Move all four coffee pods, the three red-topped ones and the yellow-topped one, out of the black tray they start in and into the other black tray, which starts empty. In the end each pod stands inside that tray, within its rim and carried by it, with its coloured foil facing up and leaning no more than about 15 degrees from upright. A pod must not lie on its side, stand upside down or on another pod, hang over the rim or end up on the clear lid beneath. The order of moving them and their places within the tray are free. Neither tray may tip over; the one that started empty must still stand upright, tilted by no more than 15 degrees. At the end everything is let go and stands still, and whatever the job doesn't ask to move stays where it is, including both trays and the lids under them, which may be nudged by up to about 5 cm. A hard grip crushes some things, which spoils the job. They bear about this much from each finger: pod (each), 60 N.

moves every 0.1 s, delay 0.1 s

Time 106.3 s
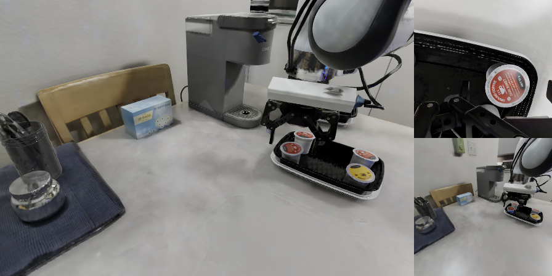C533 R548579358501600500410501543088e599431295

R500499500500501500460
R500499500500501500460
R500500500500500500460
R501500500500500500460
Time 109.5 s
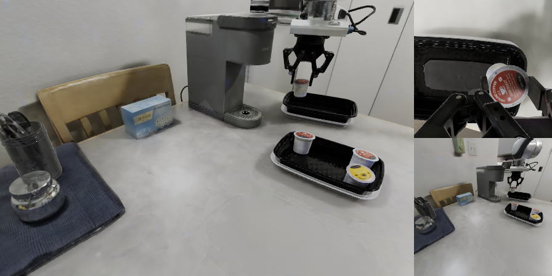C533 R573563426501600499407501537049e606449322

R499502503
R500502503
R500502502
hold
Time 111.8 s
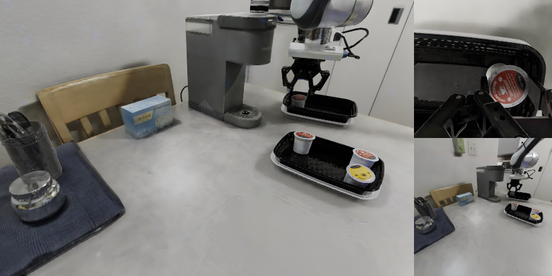C533 R575577428500600500407501536053e605456326

R503491491497500499530
R502480492498500499521
R502470494499500499512
R500466492501501500500
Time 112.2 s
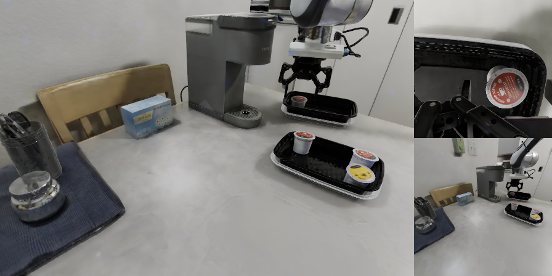C533 R574576426501600498407501536086e605456325

R498466488502501500500
R495475469
R492485450501503498500
R488492430501504498500
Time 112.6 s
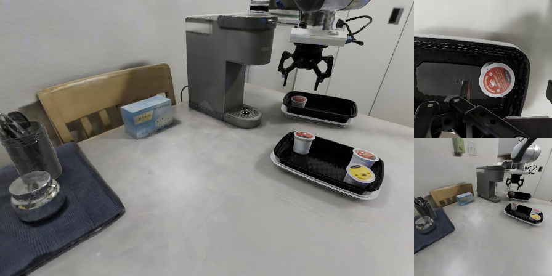C533 R572568425499600498406499535087e606450322

R486495418502506498500
R487495411502506498500
R490493407502507498500
R493495410503507498500
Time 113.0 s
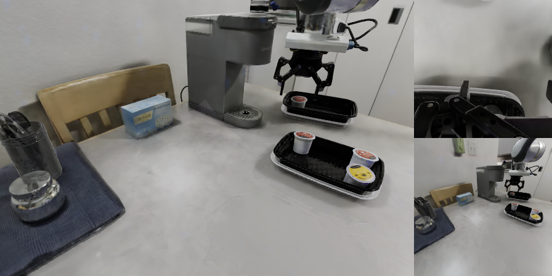C533 R564569405499600497407500537087e604441313

R495498413503506498500
R499506426503505498500
R502514438503505498500
R506519458503504498500
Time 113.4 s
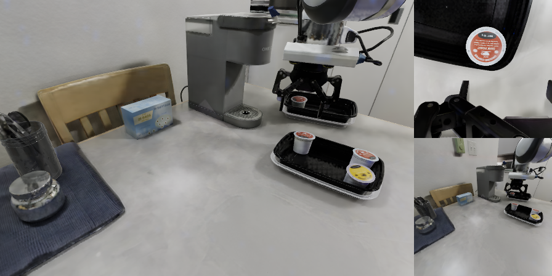C533 R558571382499600497409501541087e603433302

R508522474503504498500
R508518486503503499500
R506515494503503500500
R504510497503503500500
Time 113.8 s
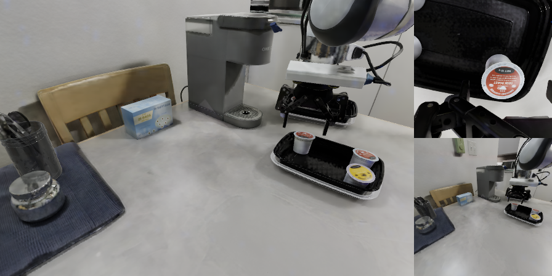C533 R559577373501600497409502541087e602432300

R502506498503503500500
R502503498503503500500
R501501498503503500500
R501500498502503500500
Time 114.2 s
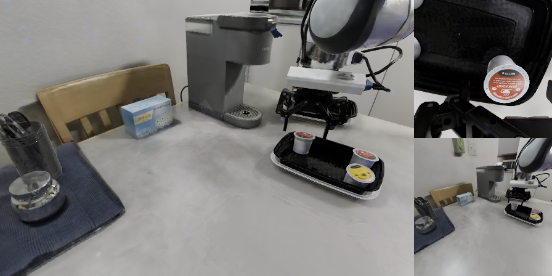C533 R560579373501600498409502541087e602433301

R502500498502503500500
R502500497502502500500
R501500497
R501499497
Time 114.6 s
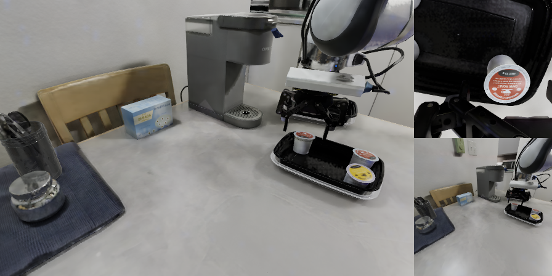C533 R560580373501600499410501544087e601433301

R501498499
R501497500
R502496501
R502496501
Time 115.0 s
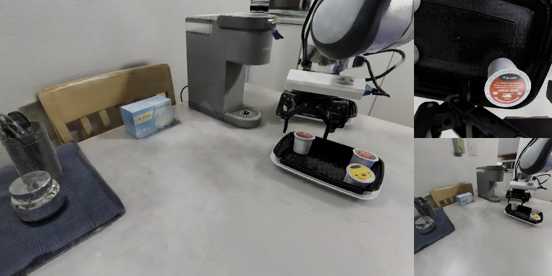C533 R560580373500600500410501544087e601433300

R502497501
R503498500
R502499500500500500460
R502500499500500500460
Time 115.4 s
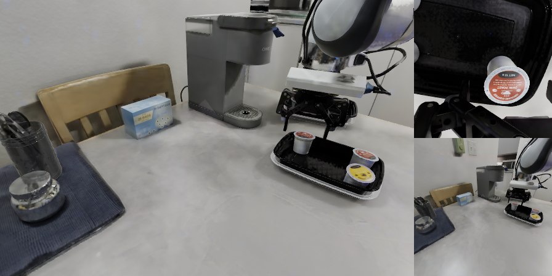C533 R560579373500600500410500544086e602433300

R501500499500500500460
R500501500500500500460
R500500500500500500460
R500500501500500500460
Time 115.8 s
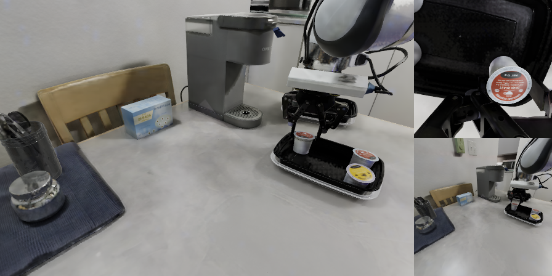C533 R560579373500600500410500544052e602433300

R501495498499500499460
R503490496498500498460
R503476495498500498460
R502463495
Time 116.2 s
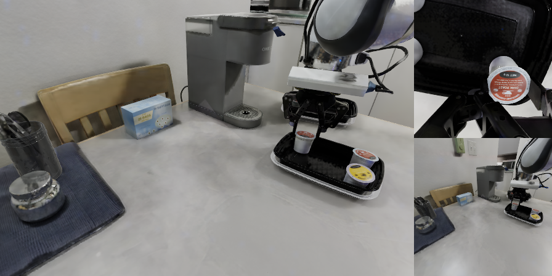C533 R561578373501600500410501544049e603432299

R500454500499500500490
R499449505500500502490
R506458516
R514469526
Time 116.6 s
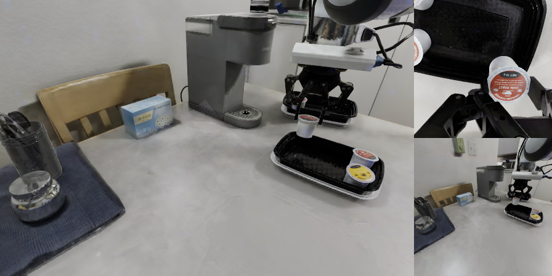C533 R560566375501600501410500543049e607427296

R524484545499499500490
R530494562498497499490
R535500578498495499490
R535506587498495499490
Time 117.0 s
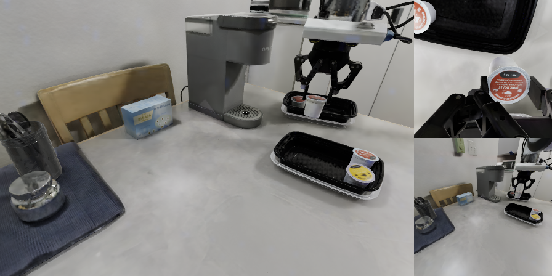C533 R568558386500600501410499544049e611426297

R533510591498495500490
R529514592497495500490
R525517590497495501490
R523518588497495502490
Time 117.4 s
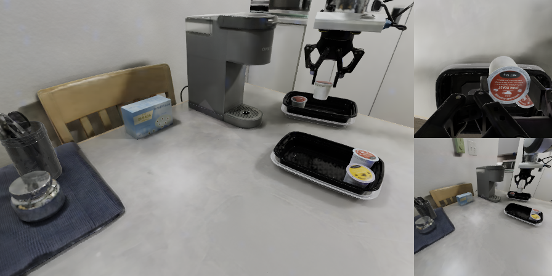C533 R582557410502600502409501542049e611433308

R516520576497495502490
R510520565497495503490
R500519546497495503490
R492517531498496504490
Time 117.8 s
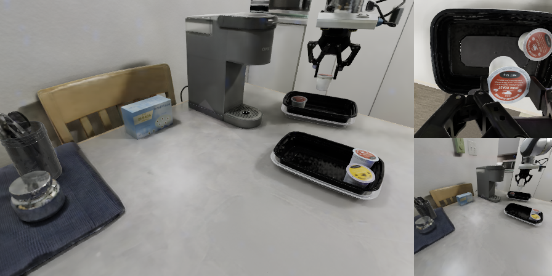C533 R592559430504600502409503541049e611445321

R488515518498496504490
R486512510497497504490
R487510506497497504490
R489509505497497504490
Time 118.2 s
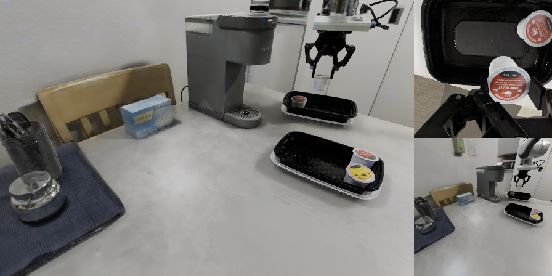C533 R592560435504600502408503540049e611450324

R490509504498498504490
R490510504497498504490
R492509504498498504490
R495506504499498503490
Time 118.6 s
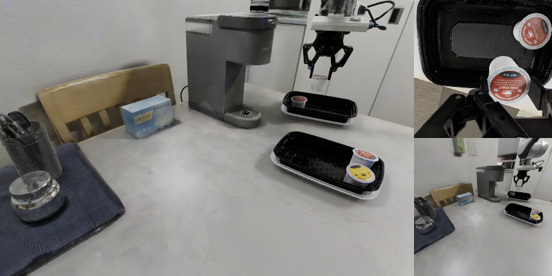C533 R591562435502600500408502539049e611451325

R497503503
hold
R499498500
R499498499
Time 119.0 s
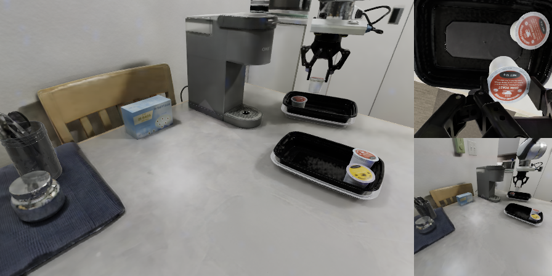C533 R590563437500600500407500537049e611453327

R500498498
R501499498
R501499498
R501499498
R501499498
R501499498
R501499498
R500506503502500500490
R499513507504500501490
R499523507504500501490
R500533507503500501490
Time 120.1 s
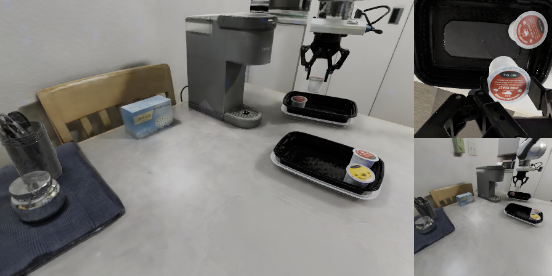C533 R589564437500600500407500537049e611454327

R500536505
R500535506
R500528506
R499520507
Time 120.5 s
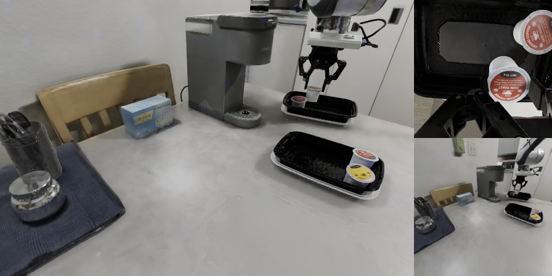C533 R590572437500600501407499538049e610457329

R500514503501500500490
R501510498499500499490
R501507499
R501505500
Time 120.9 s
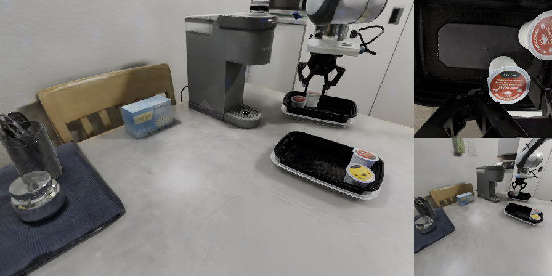C533 R590576436500600500407500538049e610459330

R500504501500500499538
R500504501500500500538
R501499498499500499538
R502494495497500499530
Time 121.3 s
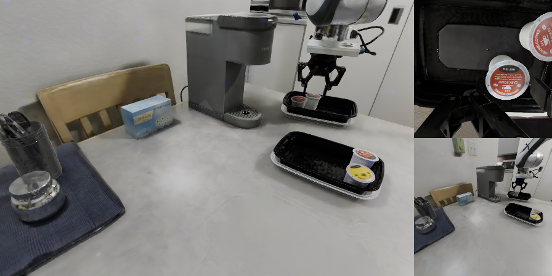C533 R590576436500600500407500538062e610459330

R502484495498500499521
R502473497499500499512
R501468495
R501467490502500499500
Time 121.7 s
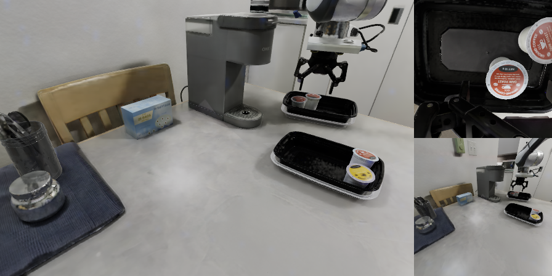C533 R589574435500600498407501538087e610457329

R501476471
R502486451502501498500
R502493430502502497500
R502496415502502497500
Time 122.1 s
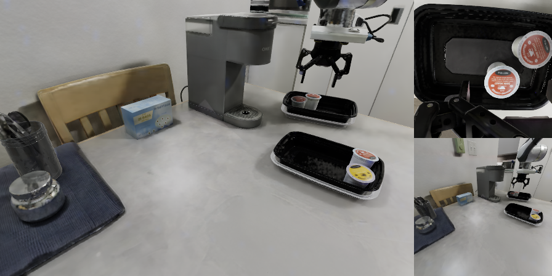C533 R588568429498600498407499537087e610450324

R502495405502503497500
R503492401502504498500
R505490400502504498500
R506489401502504498500
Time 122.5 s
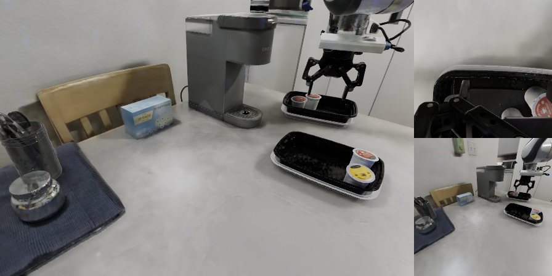C533 R586569405499600497408500539087e610437312

R506489403503504499500
R504490404503504499500
R504494408503503500500
R503498411503503500500
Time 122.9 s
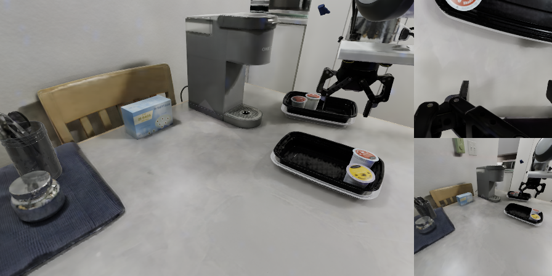C533 R586569378501600497409502541087e614425298

R503506426503503500500
R503513439503503500500
R502518461504503501500
R501522478504502501500
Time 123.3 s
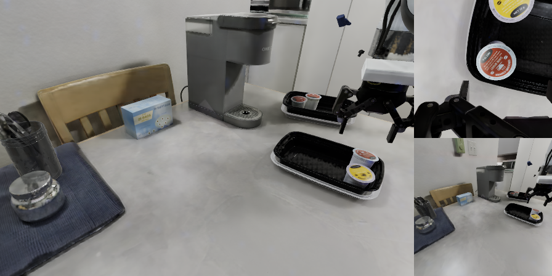C533 R586572356501600497409503542087e618420290

R500519491503503501500
R499517499503502501500
R499511504
R500507506
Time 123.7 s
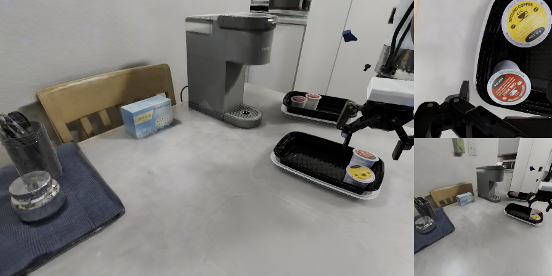C533 R586578351501600498410502544087e616421290

R500503506
R500501506
R499500506
R499500506
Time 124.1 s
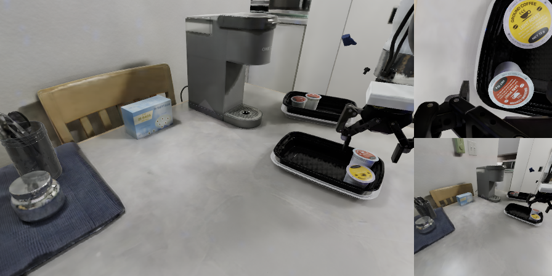C533 R586579351501600498410502544087e615422291

R500501505
R500501503
hold
hold
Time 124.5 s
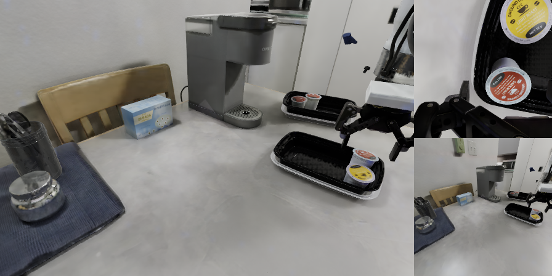C533 R586579352500600500410500544087e615422291

hold
hold
R500500500500500500460
R500500500500500500460
